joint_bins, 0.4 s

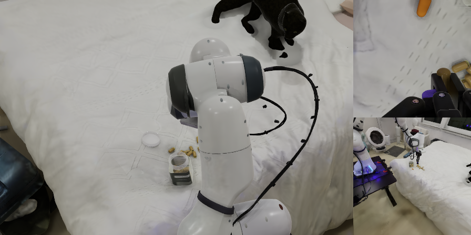R joints -9 31 -14 -118 3 150 27, 546 -244 136, 0 -10 -100, 78 62 -6, 9. Camera -607 420 1454, 67 -31 -68, -42 -91 0

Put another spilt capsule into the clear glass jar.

148 122 125 115 116 135 143 1
